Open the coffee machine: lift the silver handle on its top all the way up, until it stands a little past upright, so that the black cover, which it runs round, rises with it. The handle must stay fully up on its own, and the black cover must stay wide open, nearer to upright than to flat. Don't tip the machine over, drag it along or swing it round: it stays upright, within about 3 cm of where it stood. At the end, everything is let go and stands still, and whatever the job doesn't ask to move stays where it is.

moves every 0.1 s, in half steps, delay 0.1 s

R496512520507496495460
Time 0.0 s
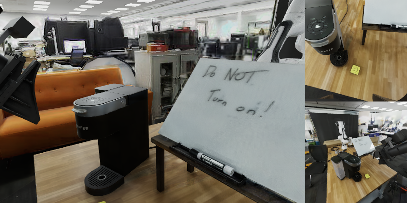C516 R437539350551570550570499429074

R491526537513494489460
R485544559520490484460
R480560570523490484462
R490554567523494484483
R500544570528496480500
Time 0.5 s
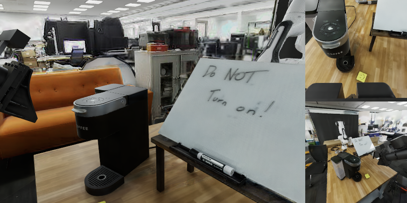C516 R433545358551562560576500435000

R505536577532496477500
R506534573530498479500
R507538577530496479500
R511542577528498480500
R508546571526498482500
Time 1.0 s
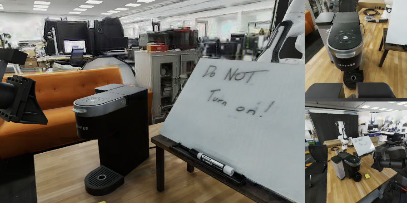C516 R432551372553543573581500441000

R506538547517500487500
R511524539517500489500
R515518533515500489500
R513528533511500491500
R506542525505498494500
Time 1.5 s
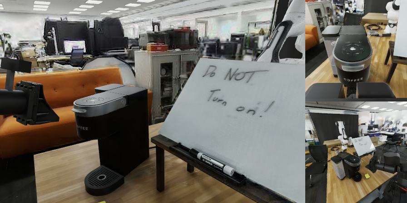C516 R434553382555527579582501443000

R500544518502498496500
R499544514
R497544514498498498500
R497548514498496498500
R497548512
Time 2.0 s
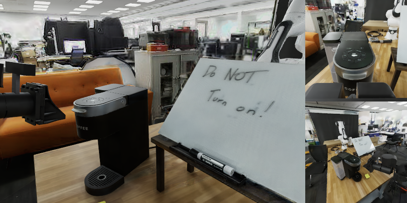C516 R436553387555519581583501444000

R495548508494496499500
R492546501492498499500
R490544497492498501500
R490546495490498503500
R488552495488498503500
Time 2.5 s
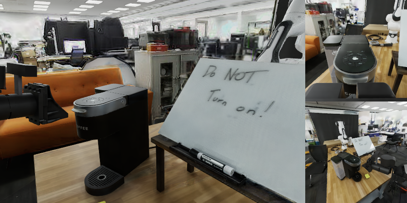C516 R437553389555515582583501444000

R488554495488498505500
R491550493488498505500
R495532493492498503500
R498512498
hold
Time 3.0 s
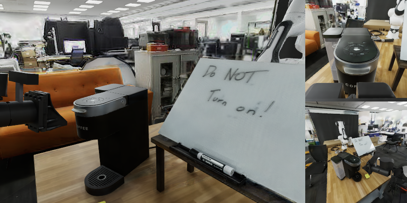C516 R436559388554520582583500445000

hold
hold
R514498505
R527494510500502500500
R532492523
R535480535
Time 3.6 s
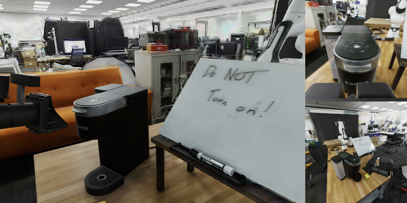C516 R436561389554522581583500445000

R533468535
R528464529
R521462516
R515462509
R514456503
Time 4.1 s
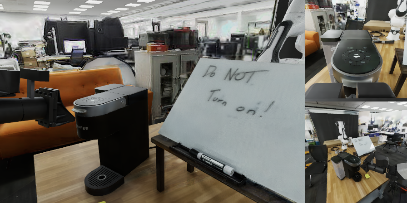C516 R440558394554520582583500445000

R510444501
R512422501
R512400501
R514384505506500497500
R515380507508500497500
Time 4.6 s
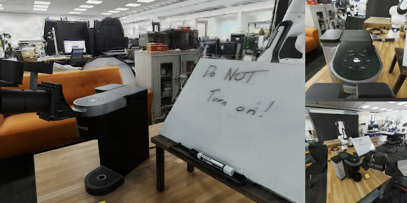C516 R440554395554525581583499445000

R517374512510500495500
R521366516513500493500
R514360505517500491525
R505360490517500489525
R489386465513502493540
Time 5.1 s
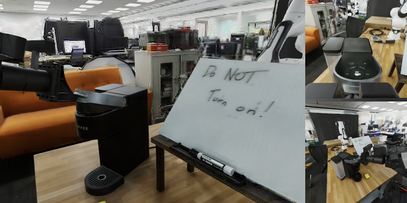C516 R441541397552526581584499446015

R482412448508504497534
R481432446506504499525
R480452450504504498518
R482476452500502502513
R484494456496502504507
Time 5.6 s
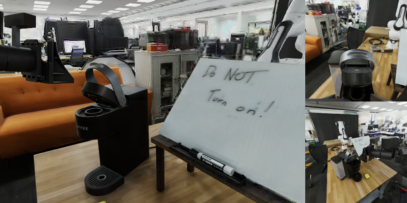C516 R438527392553518583584500446070

R485496461
R489492463
R489486465
R489484465
R489484465
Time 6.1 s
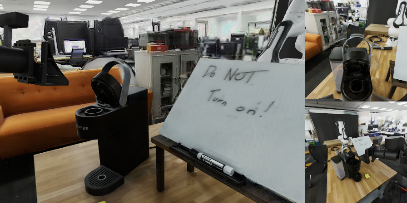C516 R435527388553521582584500446073

R490486471
R494486475
R498488480
R498490482
R498488482
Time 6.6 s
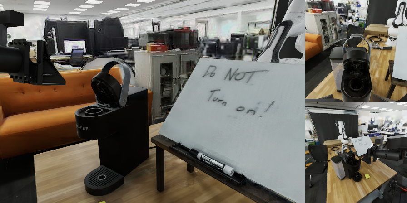C516 R434527386553521582584500446073

R498488482
R497488484
R501492488
R503500494
R504506498
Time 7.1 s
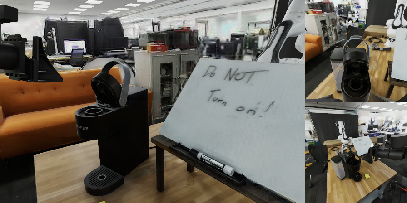C516 R434525384553520582584500446073

R502506500
hold
hold
hold
hold
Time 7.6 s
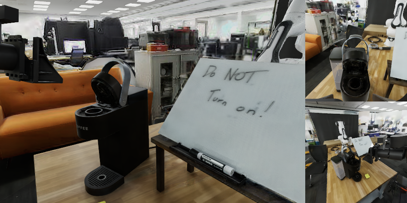C516 R434525384553521582584500445073

hold
hold
hold
hold
hold
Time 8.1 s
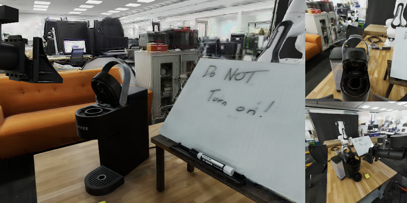C516 R434525384554521582584500445073

hold
hold
hold
hold
hold
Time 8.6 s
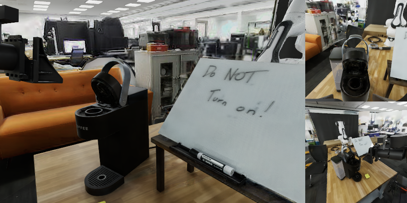C516 R434525384554521582584500445073

done
